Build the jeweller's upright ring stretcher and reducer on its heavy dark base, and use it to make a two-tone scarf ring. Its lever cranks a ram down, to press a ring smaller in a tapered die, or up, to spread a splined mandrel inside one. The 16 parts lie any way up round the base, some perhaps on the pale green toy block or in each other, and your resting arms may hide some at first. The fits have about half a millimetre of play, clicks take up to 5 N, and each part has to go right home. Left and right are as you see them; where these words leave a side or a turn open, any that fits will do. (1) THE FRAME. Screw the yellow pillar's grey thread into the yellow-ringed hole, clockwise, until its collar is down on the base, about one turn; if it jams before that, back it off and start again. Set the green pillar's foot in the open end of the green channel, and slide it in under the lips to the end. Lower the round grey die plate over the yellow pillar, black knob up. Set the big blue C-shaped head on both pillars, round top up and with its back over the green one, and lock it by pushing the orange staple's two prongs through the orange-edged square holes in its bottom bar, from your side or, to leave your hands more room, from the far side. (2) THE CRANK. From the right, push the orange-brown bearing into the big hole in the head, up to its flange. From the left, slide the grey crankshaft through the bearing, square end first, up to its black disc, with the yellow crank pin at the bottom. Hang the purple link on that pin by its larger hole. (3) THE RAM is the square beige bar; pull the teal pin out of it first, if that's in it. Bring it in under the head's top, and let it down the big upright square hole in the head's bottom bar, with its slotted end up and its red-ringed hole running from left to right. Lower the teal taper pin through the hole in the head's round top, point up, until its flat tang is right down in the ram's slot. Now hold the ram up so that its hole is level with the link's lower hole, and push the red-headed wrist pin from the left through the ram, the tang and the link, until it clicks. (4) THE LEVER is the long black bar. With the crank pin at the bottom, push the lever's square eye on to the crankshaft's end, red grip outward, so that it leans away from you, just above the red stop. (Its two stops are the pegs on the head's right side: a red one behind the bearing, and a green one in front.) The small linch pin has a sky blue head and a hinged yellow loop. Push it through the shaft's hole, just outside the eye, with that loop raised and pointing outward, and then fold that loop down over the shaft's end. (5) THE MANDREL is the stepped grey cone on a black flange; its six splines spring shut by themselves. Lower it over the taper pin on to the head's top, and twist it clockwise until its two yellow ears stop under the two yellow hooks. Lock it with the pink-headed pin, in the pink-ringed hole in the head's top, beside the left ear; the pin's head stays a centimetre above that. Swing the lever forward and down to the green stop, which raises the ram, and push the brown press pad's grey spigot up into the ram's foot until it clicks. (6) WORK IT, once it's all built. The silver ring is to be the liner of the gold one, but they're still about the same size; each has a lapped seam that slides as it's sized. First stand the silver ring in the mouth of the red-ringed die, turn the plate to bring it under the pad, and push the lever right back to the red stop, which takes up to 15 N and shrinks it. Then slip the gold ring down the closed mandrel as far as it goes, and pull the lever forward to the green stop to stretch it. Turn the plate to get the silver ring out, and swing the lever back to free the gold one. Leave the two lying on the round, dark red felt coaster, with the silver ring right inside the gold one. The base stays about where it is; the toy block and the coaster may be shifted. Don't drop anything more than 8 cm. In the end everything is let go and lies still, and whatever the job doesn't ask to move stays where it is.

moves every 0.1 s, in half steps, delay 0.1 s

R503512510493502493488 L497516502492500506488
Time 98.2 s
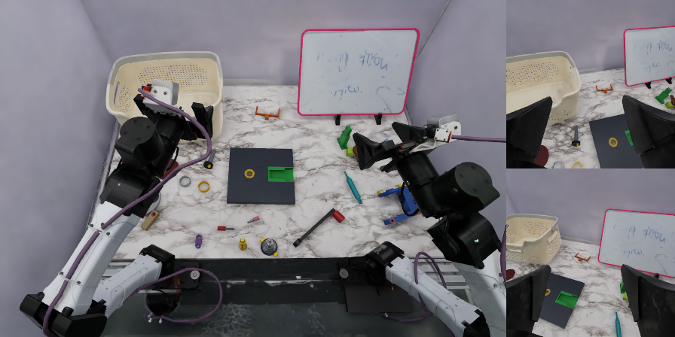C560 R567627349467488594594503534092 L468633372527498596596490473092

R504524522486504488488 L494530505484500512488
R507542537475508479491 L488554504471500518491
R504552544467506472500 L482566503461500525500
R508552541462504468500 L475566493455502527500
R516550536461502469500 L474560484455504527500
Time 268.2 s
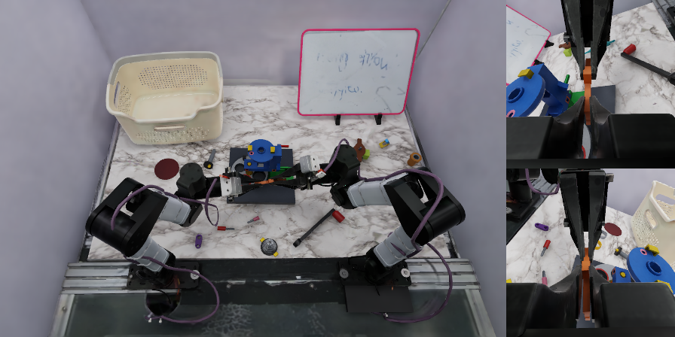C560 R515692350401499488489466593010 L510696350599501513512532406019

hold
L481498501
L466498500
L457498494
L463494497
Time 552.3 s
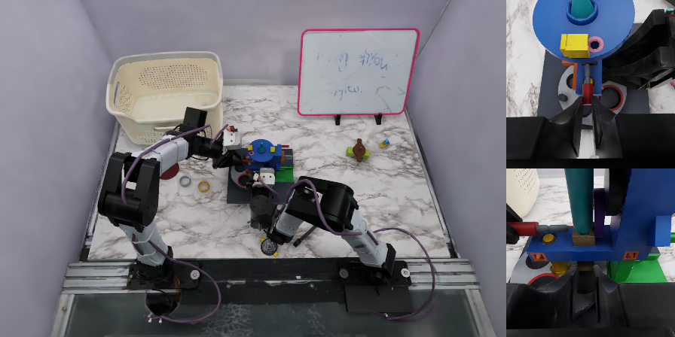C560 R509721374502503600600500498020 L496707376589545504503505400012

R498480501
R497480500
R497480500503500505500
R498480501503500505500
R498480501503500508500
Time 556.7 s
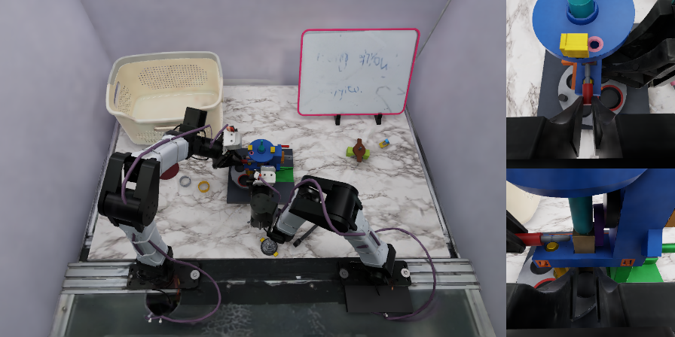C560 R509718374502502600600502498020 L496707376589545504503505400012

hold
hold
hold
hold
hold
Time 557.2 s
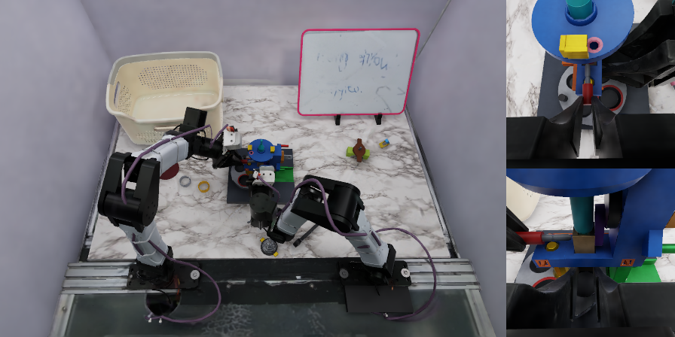C560 R509718374501503600600500499020 L496707376589545504503505400012

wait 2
L497502502499504496490
L494502505500508490490
L495502503500510490490
L496508501497506492490
L496514498495504496490
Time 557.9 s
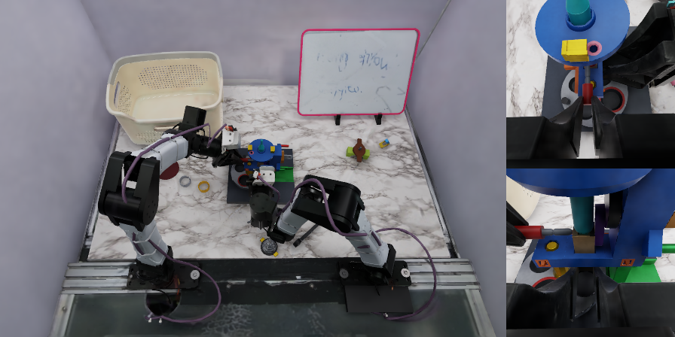C560 R509718374501503600600500499020 L496705376591542502499508400012

L497514495493502497490
L501514494493502500490
L505514494493502500490
L506514495493502500490
L510510497
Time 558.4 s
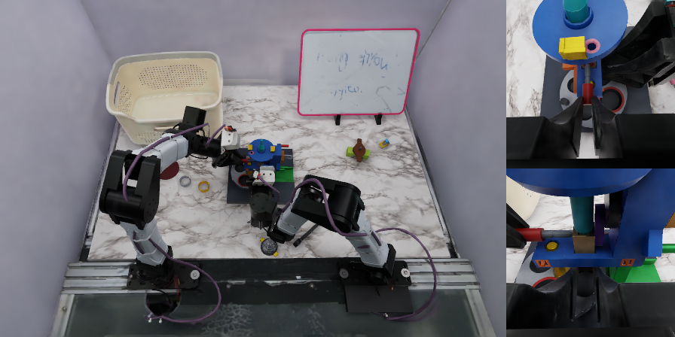C560 R509718374501503600600500499020 L496706376591541501498507400012

L510508500
L507508503
L506504501
L506502498
L505506494
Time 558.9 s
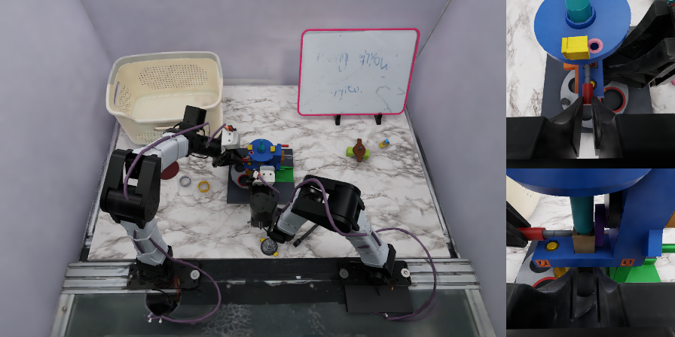C560 R509718374501503600600500499020 L496706376591541501498507400012

L506508491
L505510494
L505512497
L508512497
L509510496
L512508496
L513508498
L512508496
L510508497
L510510497
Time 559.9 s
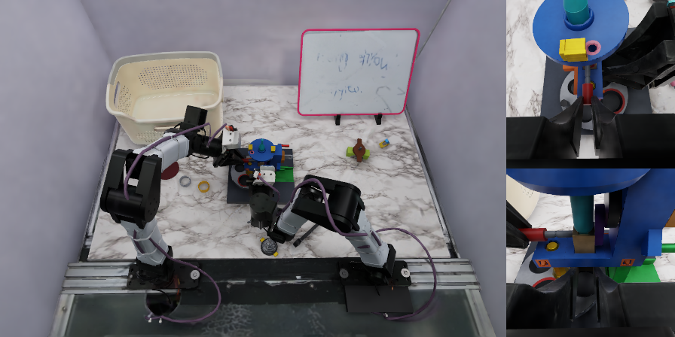C560 R509717374502503600600500498020 L497706376591541501498506400012

L510510497
L510510497
L510508497
L509508499
L509508499
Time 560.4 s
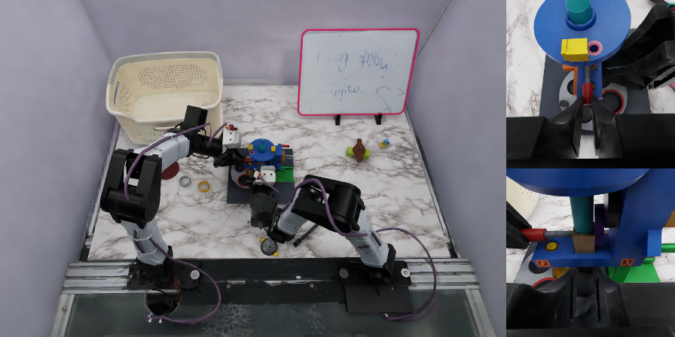C560 R509717374502503600600501498020 L497706376591541501499504400012

L508508497
R496500501 L506506498
L508506497
L508506497
L508506497
L508506497
L508506497
L508506497
L508504497
L508506497
L503504498
L499504498
L494504499
L488504501503500500490
L489504498
L489504498
L489504498
L489504498
L489504498
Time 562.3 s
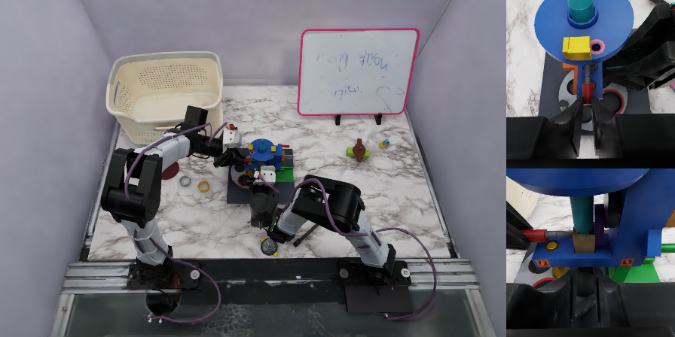C560 R509717374502503600600501498020 L497707376591541501499504400012

L490504497
L490504497
L494504495
L495502494
L497500495
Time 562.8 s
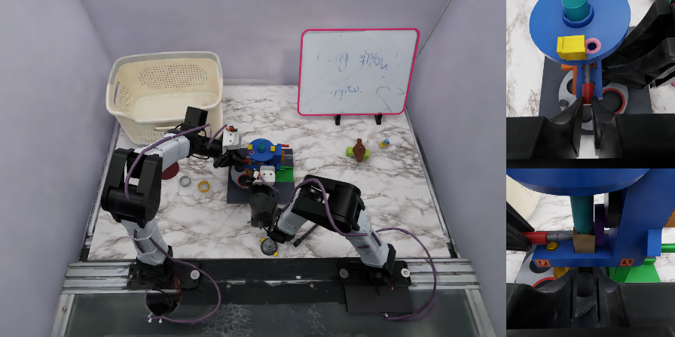C560 R509717374501503600600500499020 L497707376591541501498506400012

L496498498
L496498498
L496498498
L496498498
L498498497
L499496498
L499496498
L500496500
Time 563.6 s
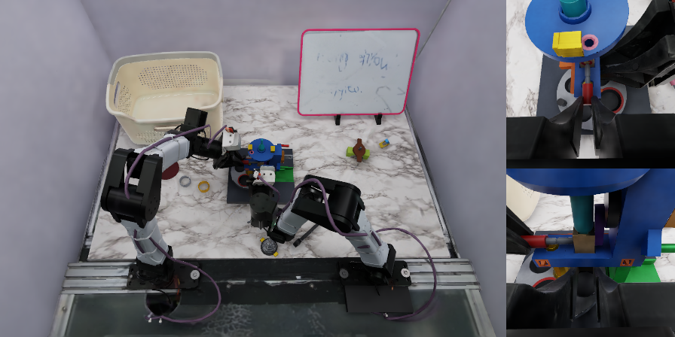C560 R509717374501503600600500499020 L497708375591541500498505400012

L500494500
L497494502500502500490
L494494505501504502490
L495494506
L497492510
L501492512
L502492513
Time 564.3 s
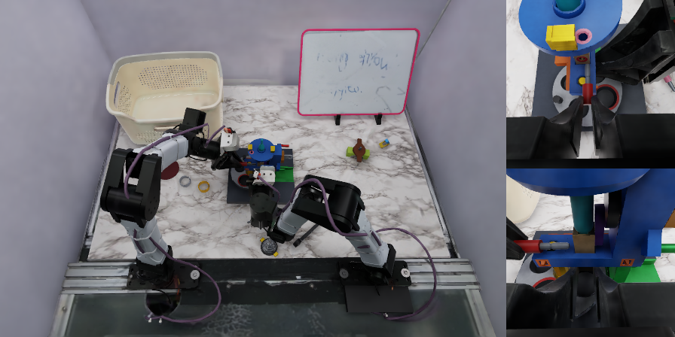C560 R509717374501503600600500499020 L495708374591542499497503400012

L503492515
L503492515
L503492515
L504498512
L502504506
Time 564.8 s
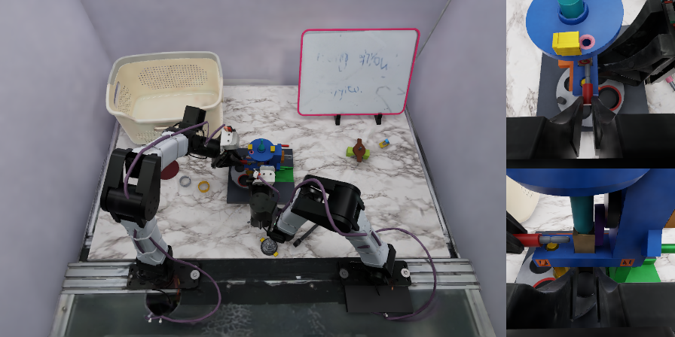C560 R509717374502503600600500498020 L496706375591541499497506400012

L500508503
L501508502
L501506502
hold
hold
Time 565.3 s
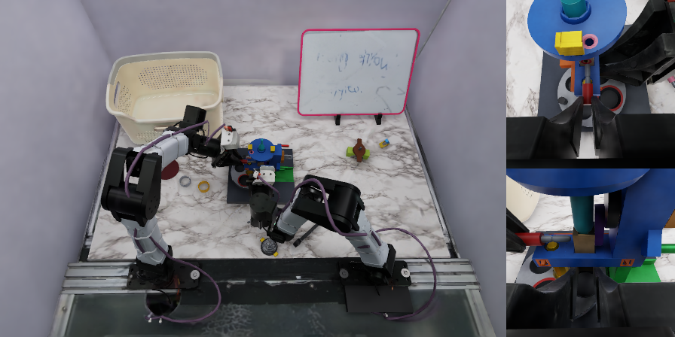C560 R509717374502503600600500498020 L496707376591542499496505400012

hold
L504500499
L509502499500502500490
L513502498
L514502500
L512498499
L509496499
L504500499
L504504499
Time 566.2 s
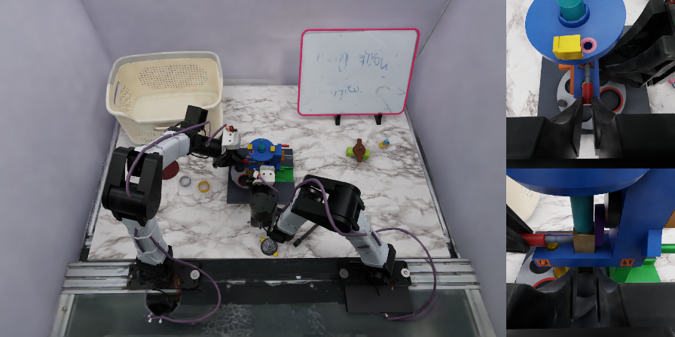C560 R509717374502503600600500498020 L497707376591542498496505400012

L505504504
L503504505
L503502505
L502498503
L507496503
L509498499
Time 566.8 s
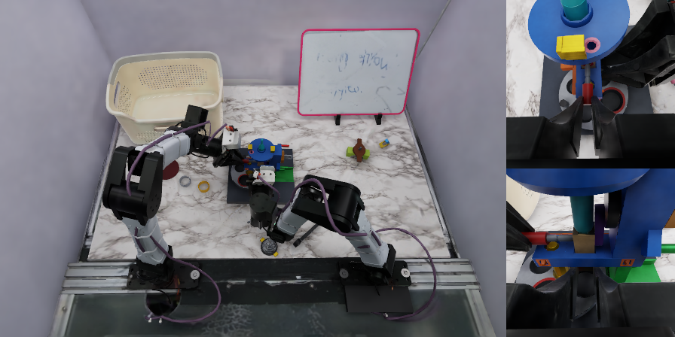C560 R509717374502503600600500498020 L497707376591541498496506400012

L512500496
L512500496
L510502497
L506502498
L504502499
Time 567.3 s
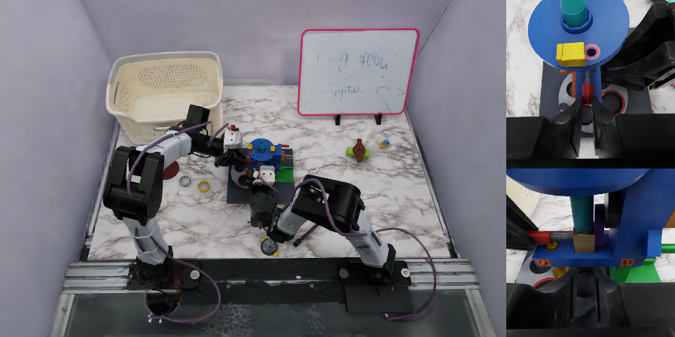C560 R509717374502503600600500498020 L498707376591541498495505400012

L503502498
L503502498
hold
hold
hold
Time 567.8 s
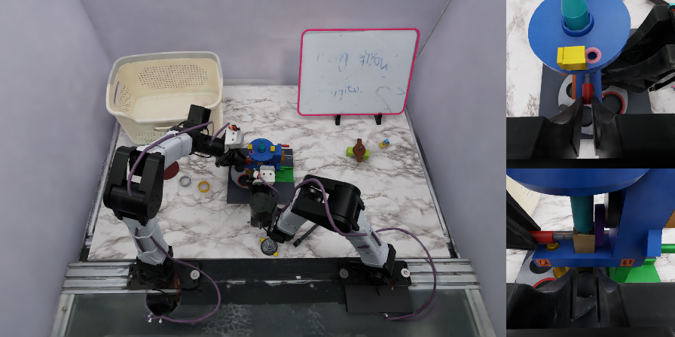C560 R509717374502503600600500498020 L499707376591542498496504400012

hold
hold
hold
hold
hold
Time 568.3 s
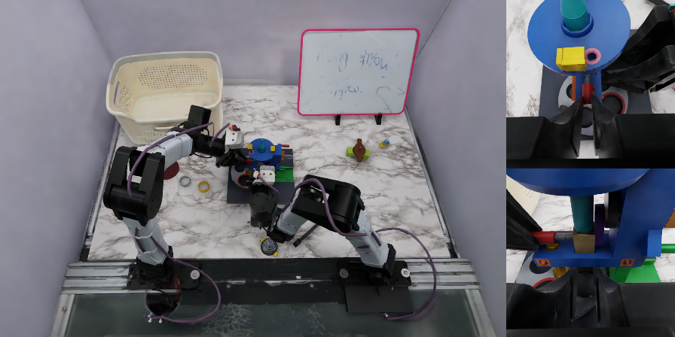C560 R509717374502503600600500498020 L499707376591541498496505400012

hold
hold
L500502497506500501490
L503504498511500502490
L506504498513498501490
L508504501513498501490
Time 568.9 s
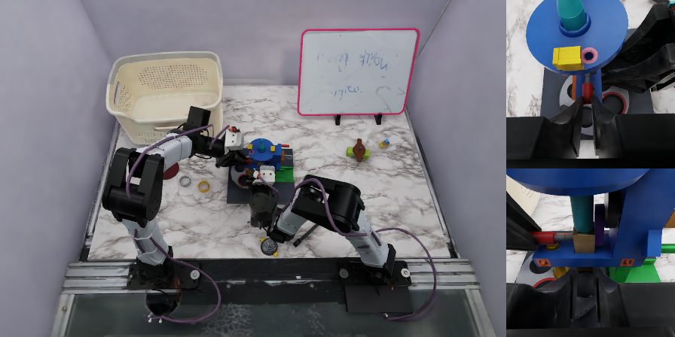C560 R509717374502503600600500498020 L499707376591541501496510401012

L511502502507500500490
L511500502
L510500500493500500490
L512498499487500499490
L514500500481500501490
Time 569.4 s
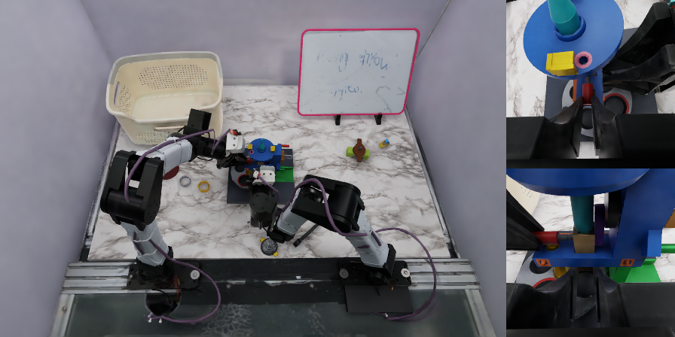C560 R509717374502503600600500498020 L500707376591541502497513401012

L516500498476500500490
L519500499473502500490
L520502500472502498490
L520502500476504497490
L520504500480504497490
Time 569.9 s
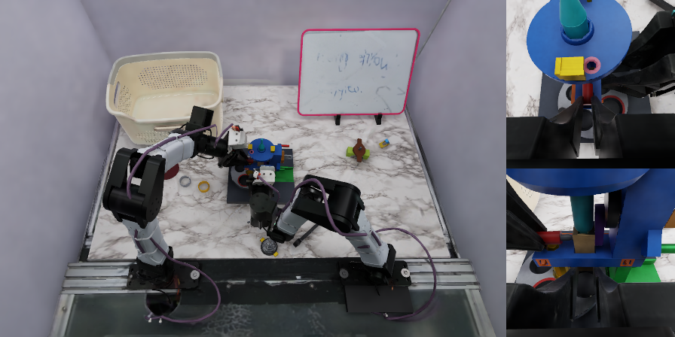C560 R509717374502503600600500498020 L501707376591542499498503400012

L518502502490504497490
L520502503496504498490
L521502502505504497490
L523502501509502496490
L520502500508502497490
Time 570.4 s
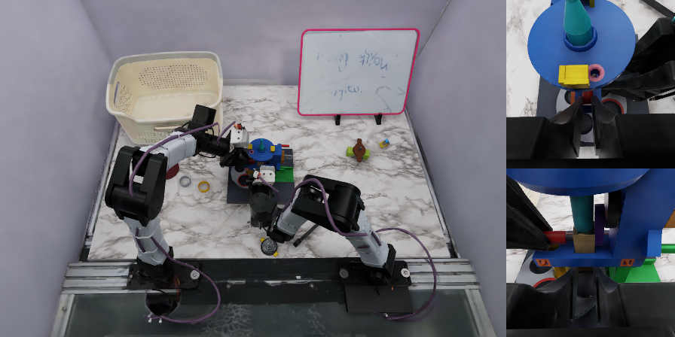C560 R509717374502503600600500498020 L503707376591542499497503400012

L518502502505502497490
L518500502
L518502502
L518502502
L518502502
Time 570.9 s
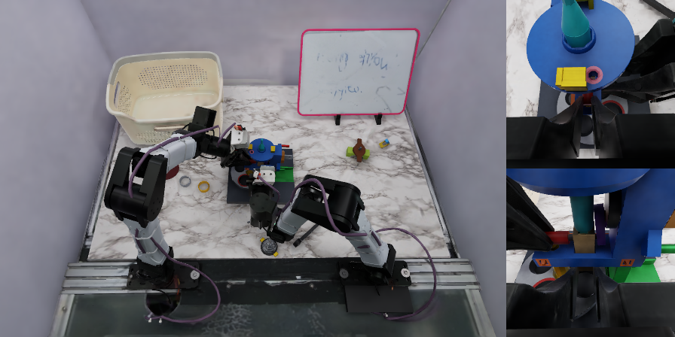C560 R509717374502503600600500498020 L503707376591542500498503400012

L518502502
L517502500503504498490
L517502500503504498490
L516500501503504498490
L517500500503504498490
L517500500503504498490
L517502500503504498490
L516500501505504497490
L517502500506504498490
L511500502506504498514
L506498501504504499512
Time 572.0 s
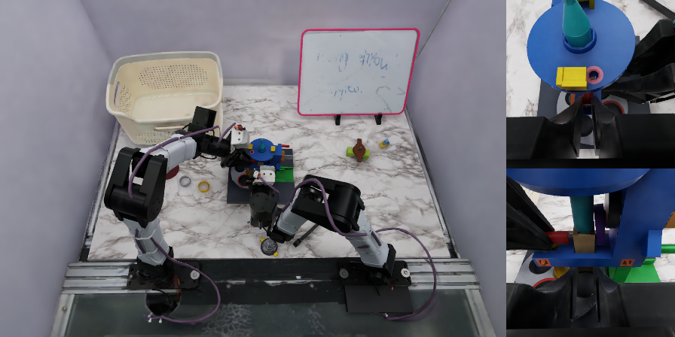C560 R509717374502503600600500498020 L503707376591541500499503400012

L503498500503504498511
hold
L494500502
L494500502
L494500502
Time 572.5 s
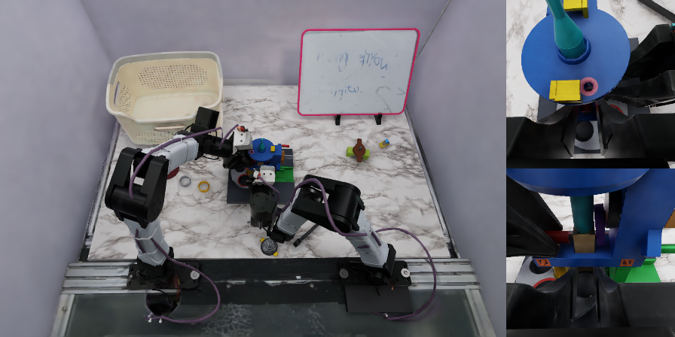C560 R509717374502503600600500498020 L504707375591541499497505400023

L496500501
L496500501
hold
hold
L502500496
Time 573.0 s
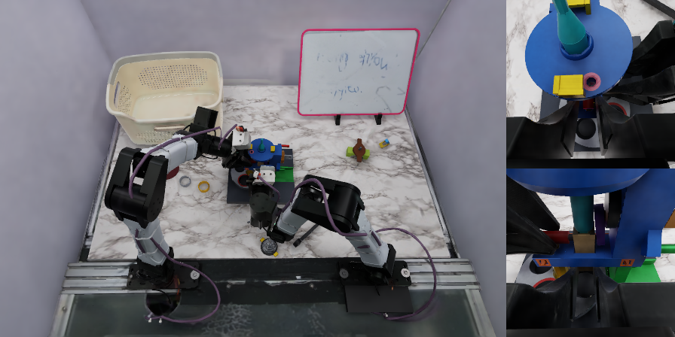C560 R509717374502503600600500498020 L504707376591541500497507400023

L502500496
hold
hold
hold
L501496502
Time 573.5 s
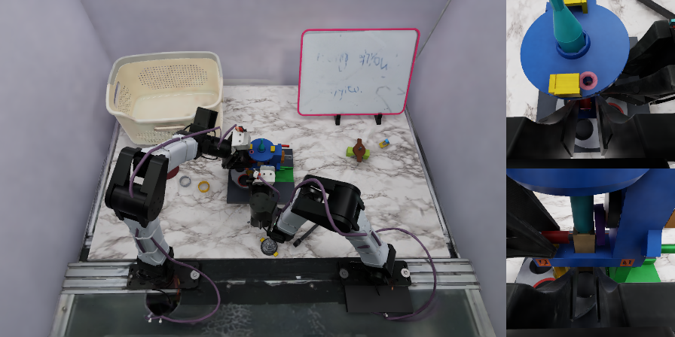C560 R509717374502503600600500498020 L504707375591541498496504400023

L502496503
L502496503
L501496504
L492496506
L485496506
L479496505
L481498504
L484498502
L486498500
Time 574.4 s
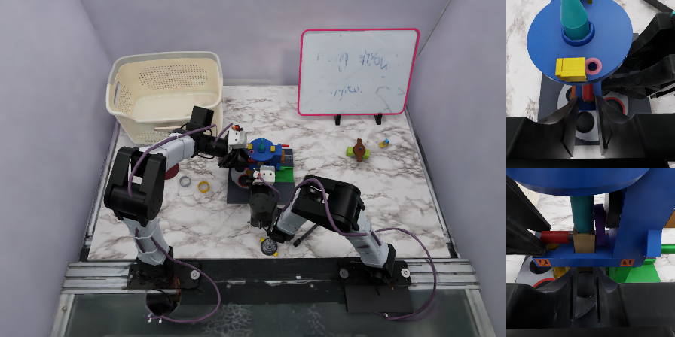C560 R509717374502503600600500498020 L501707376591541499497504400023

L483498500
L484500499
L489498498
L496498498
hold
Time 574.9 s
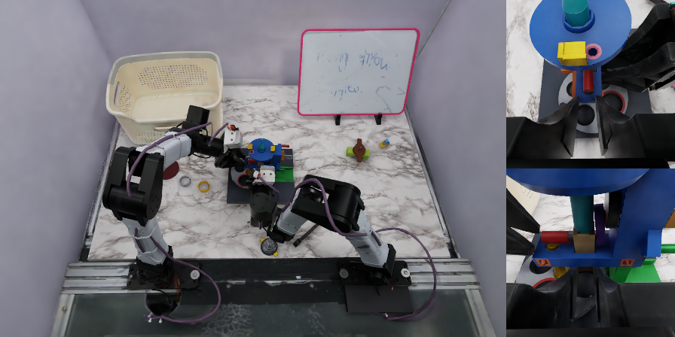C560 R509717374502503600600500498020 L498707376591541499497504400023

hold
hold
hold
hold
L498500501500500500477
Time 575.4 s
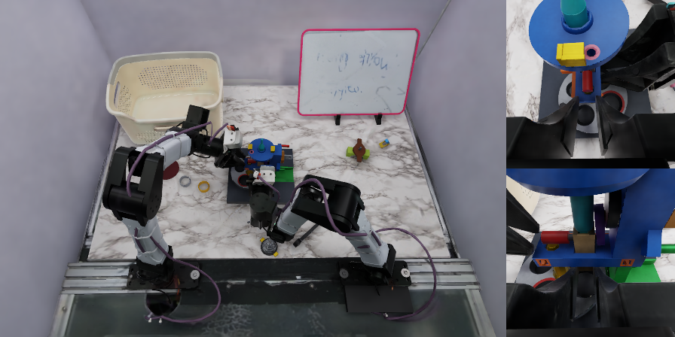C560 R509717374502503600600500498020 L498707376591541498496505400023

L498500501500500500477
L500500500500498500486
hold
hold
hold
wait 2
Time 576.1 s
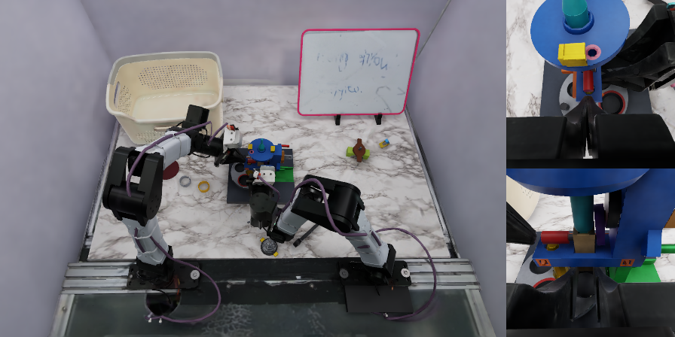C560 R509717374502503600600500498020 L498706376591540499496506400000

hold
L499504496
L498504494
L498504494
L499502496
